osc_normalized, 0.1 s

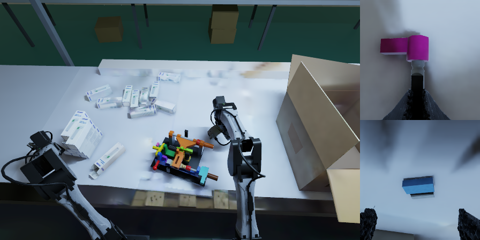R 518 -238 66, 19 -39 -90, 89 45 0, 76. L 368 679 16, 27 56 -78, 91 -42 2, 11. Camera -53 -8 872, 62 3 -78, 4 -100 -1

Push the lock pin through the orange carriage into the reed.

[0.000, 0.000, 0.000, 0.000, 0.000, 0.000, -0.62, -0.044, 0.018, 0.018, 0.000, 0.000, 0.000, 1.00]
